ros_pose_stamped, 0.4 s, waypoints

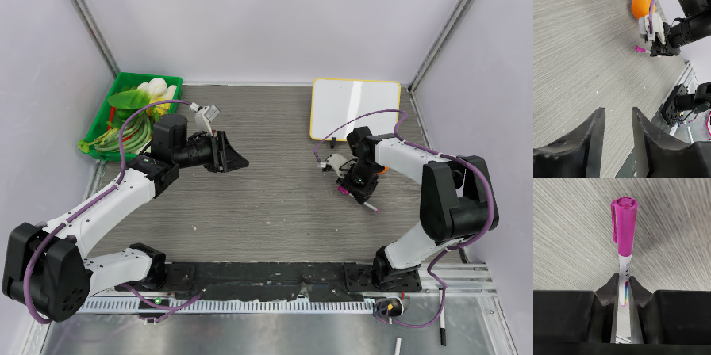R 229 -279 38, 1 2 -100, 82 -57 -1, 9. L 257 78 205, 44 -82 -37, -50 -56 66, 25. Camera -155 20 836, 50 -1 -87, 0 -100 1
right_pose: {position: {x: 0.2291, y: -0.2789, z: 0.0384}, orientation: {x: -0.885, y: -0.465, z: -0.009, w: 0.008}}
right_gripper: {position: 0.0091}
left_pose: {position: {x: 0.2574, y: 0.0784, z: 0.2048}, orientation: {x: 0.818, y: -0.119, z: 0.336, w: 0.452}}
left_gripper: {position: 0.0247}

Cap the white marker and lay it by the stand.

right_pose: {position: {x: 0.2226, y: -0.2883, z: 0.0169}, orientation: {x: -0.907, y: -0.421, z: 0.007, w: 0.001}}
right_gripper: {position: 0.0000}
left_pose: {position: {x: 0.2494, y: 0.0911, z: 0.2038}, orientation: {x: 0.813, y: -0.197, z: 0.328, w: 0.439}}
left_gripper: {position: 0.0253}
